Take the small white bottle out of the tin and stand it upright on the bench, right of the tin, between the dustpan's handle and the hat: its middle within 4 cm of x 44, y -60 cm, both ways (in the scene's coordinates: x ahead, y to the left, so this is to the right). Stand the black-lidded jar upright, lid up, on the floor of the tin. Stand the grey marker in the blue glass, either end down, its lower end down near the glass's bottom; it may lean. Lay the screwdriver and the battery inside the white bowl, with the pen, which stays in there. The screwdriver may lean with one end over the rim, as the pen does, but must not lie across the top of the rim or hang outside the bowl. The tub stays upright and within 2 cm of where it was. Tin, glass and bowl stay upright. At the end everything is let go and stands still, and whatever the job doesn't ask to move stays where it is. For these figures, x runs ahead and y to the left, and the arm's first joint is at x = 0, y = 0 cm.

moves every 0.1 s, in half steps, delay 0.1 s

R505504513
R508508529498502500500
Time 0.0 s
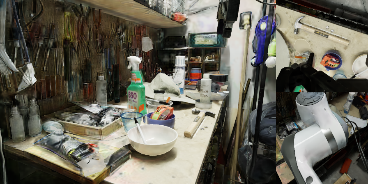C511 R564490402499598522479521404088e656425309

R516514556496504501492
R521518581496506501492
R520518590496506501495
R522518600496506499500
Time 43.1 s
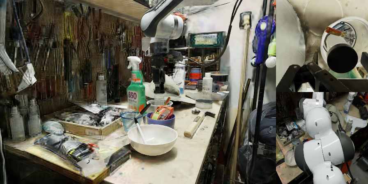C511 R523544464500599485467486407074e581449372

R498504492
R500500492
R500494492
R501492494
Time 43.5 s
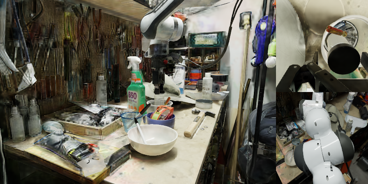C511 R523546464499599486467487406074e581449372

R501492496
R502494498
hold
hold
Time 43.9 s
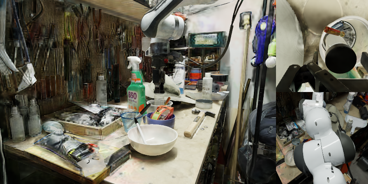C511 R523544463499599486467486407074e581448371

hold
R500504502
R501502504
R501502504
R501502504
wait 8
R498500502500500500460
R498500502500500500460
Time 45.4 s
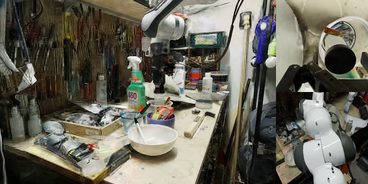C511 R523545463498599486467486407072e582447371

R498500502500500500460
R498500502500500500460
R498500502500500500460
R498502502500500500460
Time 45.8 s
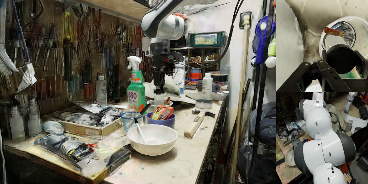C511 R523545463498599486467486407049e582447371

R498502502500500500460
hold
hold
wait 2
R500484502
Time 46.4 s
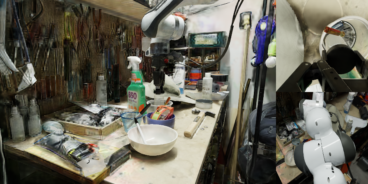C511 R523545463498599486467486407049e582448371

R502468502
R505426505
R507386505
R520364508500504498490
